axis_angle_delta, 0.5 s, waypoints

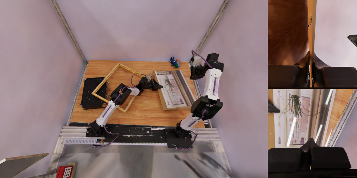R 364 -400 239, 53 20 -83, 33 -94 -1, 0. L 392 -213 57, 26 -96 -13, 2 -12 99, 5. Camera -167 14 959, 51 2 -86, 1 -100 -2

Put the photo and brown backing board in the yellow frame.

right position: 0.0 0.0 0.0
left position: 0.4 0.2 0.4; rotation: -0.35 0.09 -0.93 6.9; gripper: 0.0
